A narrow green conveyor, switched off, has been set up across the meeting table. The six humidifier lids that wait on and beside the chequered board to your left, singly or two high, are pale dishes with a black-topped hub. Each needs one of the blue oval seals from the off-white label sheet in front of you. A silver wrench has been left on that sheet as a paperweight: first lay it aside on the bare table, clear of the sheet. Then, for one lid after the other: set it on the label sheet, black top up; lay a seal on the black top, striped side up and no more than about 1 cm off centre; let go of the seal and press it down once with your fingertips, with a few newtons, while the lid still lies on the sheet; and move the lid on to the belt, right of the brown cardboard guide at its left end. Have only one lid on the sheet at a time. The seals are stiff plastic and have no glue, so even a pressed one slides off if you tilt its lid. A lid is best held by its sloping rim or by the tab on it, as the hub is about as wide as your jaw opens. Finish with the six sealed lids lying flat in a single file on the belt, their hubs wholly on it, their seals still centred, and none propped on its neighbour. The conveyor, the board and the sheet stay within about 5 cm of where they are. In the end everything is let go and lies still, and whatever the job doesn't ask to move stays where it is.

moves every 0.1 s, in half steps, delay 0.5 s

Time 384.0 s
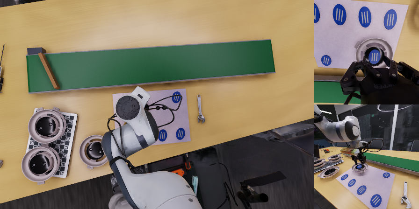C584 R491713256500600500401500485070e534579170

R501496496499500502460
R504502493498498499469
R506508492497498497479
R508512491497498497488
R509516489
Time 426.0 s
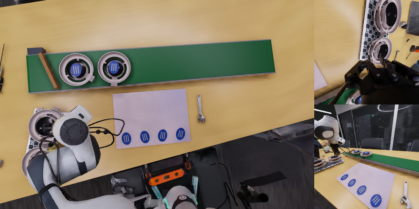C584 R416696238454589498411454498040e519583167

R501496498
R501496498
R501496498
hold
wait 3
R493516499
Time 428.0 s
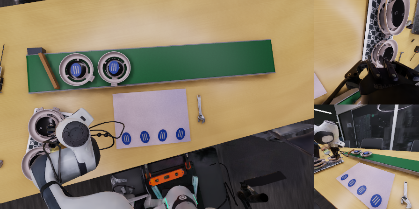C584 R416704236455589498411455500040e516585168

R487508510
R494506508
R499502504
hold
R503496500
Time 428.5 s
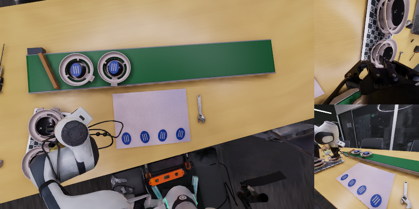C584 R414704237454589498411454499040e515586169

R503496497
R503496497
R504496495
R504496495
R504496495
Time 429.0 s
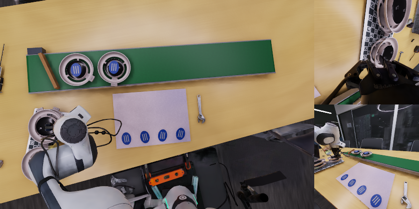C584 R413706238454589498411454498040e513588170

R504496495
R503496497
R505496497
R505498497
R505500497
R505502497
R505502497
R503500497
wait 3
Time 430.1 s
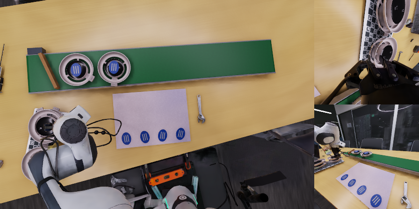C584 R413705238454589498411454498040e514587170

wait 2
R500502500500500500460
R500502500500500500460
R500502500500500500462
R500500500502500501472
R500500500502500501481
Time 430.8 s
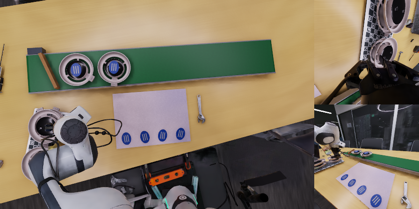C584 R413705238454589498411454498040e514587170

R500502500502500501490
R500480500503500500493
R502458501503500500493
R529442506503500500493
R556432510
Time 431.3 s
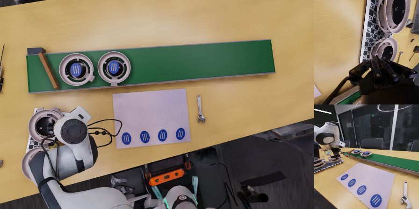C584 R413705238454589498411454498008e514587170

R605448514
R641468518
R670486521
R681496520
R679498515
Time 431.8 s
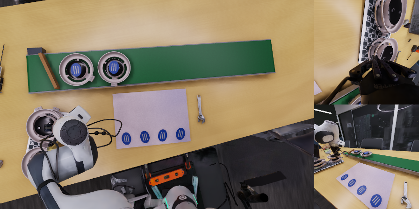C584 R414701238453588499412453498006e516585169

R674496512
R670494511
R666492512
R665492514
R663490516
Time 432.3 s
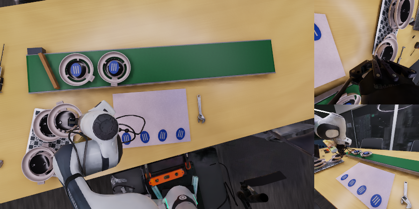C584 R440698245454589501411454499006e528579165

R664492518
R662492520
R664494521
R664494521
R656496522
